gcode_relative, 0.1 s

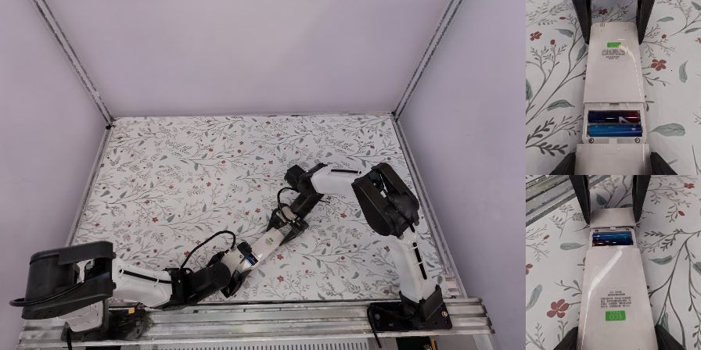R 235 -58 20, -53 64 -56, 77 64 1, 54. L 147 47 23, 52 -59 -62, -76 -65 -2, 54. Camera -116 -2 889, 55 -2 -83, -3 -100 1

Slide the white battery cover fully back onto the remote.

T1 G91 G1 X0.0 Y0.0 Z0.0 A0.0 B0.0 C0.0 S13.6
T2 G91 G1 X1.4 Y-1.1 Z0.3 A0.0 B0.0 C0.0 S13.3
